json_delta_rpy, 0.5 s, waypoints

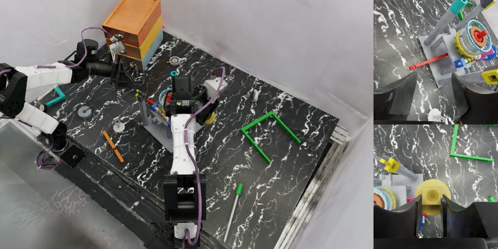R 352 -124 226, 77 -13 -62, -20 -98 -5, 30. L 333 204 160, 66 -68 -33, -49 -72 50, 61. Camera -167 -423 1105, 42 31 -85, 60 -80 1

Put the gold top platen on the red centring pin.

{"right": {"position": {"x": -3.3, "y": 121.7, "z": 24.0}, "rotation": {"roll": -5.1, "pitch": -3.7, "yaw": 0.1}, "grip": 0.00}, "left": {"position": {"x": -0.2, "y": -0.1, "z": 0.1}, "grip": 0.66}}
